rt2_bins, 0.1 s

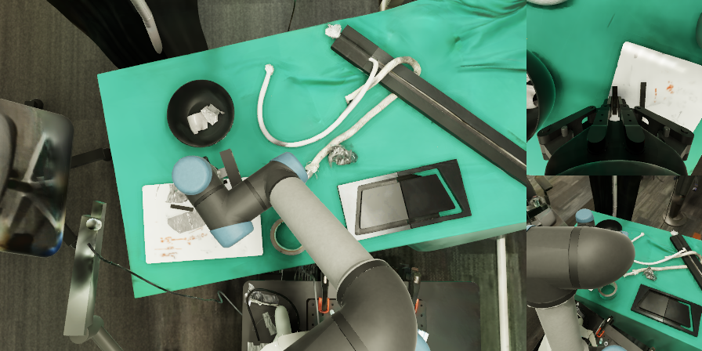R 354 425 6, 2 -6 -100, -93 -38 1, 9. Camera 260 294 1218, 10 1 -99, 4 -100 -1

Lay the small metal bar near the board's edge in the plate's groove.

0 128 126 136 128 128 128 255
